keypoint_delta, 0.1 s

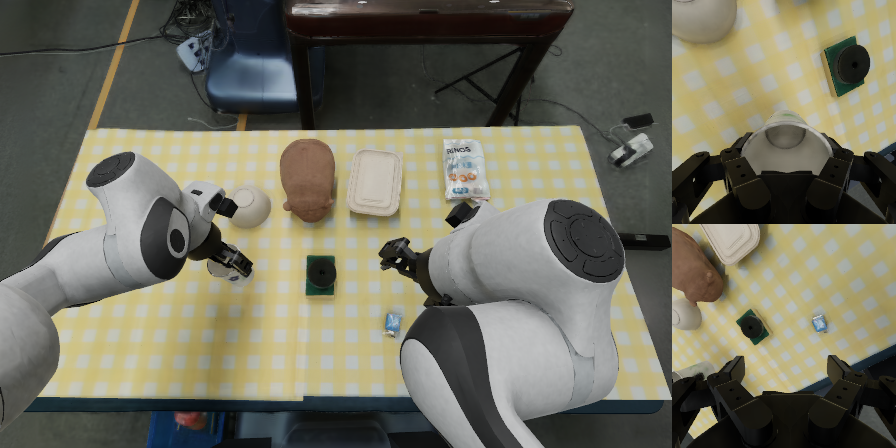R 109 579 142, -24 96 13, 75 27 -60, 85. L -221 719 212, 23 97 -12, 88 -26 -40, 66. Camera 864, -1 92 39, 100 1 0

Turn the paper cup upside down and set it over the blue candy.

R476525508451470466480501558 L521467517546452477564496473
